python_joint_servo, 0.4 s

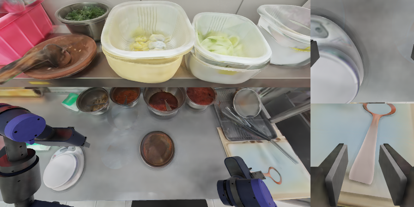R joints 111 -99 -117 -97 -59 134 84, 302 -323 76, 14 -77 -62, -98 -20 2, 29. L joints 58 81 -91 -108 -13 139 -19, 419 474 122, 0 1 -100, -2 -100 -1, 90. Camera 299 115 665, 54 -1 -84, -1 -100 1
right.servo_j([1.943, -1.728, -2.037, -1.687, -1.023, 2.332, 1.466])
right.gripper.move(0.029)
left.servo_j([1.014, 1.420, -1.591, -1.882, -0.224, 2.422, -0.326])
left.gripper.move(0.090)

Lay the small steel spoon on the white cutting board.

right.servo_j([2.014, -1.669, -1.954, -1.710, -0.852, 2.255, 1.208])
left.servo_j([1.012, 1.416, -1.593, -1.881, -0.225, 2.421, -0.324])
